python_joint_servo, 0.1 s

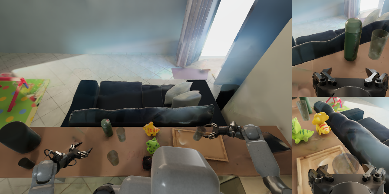R joints 4 4 -35 82 50 -13 -74, 489 -360 153, 29 71 -64, 92 -39 -1, 89. L joints 135 -49 -112 -122 -51 35 48, 290 466 163, 75 -27 -60, -34 -94 0, 89. Camera -48 57 1104, 66 3 -75, 8 -100 3
right.servo_j([0.064, 0.077, -0.618, 1.434, 0.874, -0.233, -1.293])
right.gripper.move(0.089)
left.servo_j([2.357, -0.861, -1.960, -2.128, -0.896, 0.609, 0.836])
left.gripper.move(0.089)

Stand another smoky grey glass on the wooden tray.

right.servo_j([0.097, 0.069, -0.592, 1.434, 0.860, -0.269, -1.326])
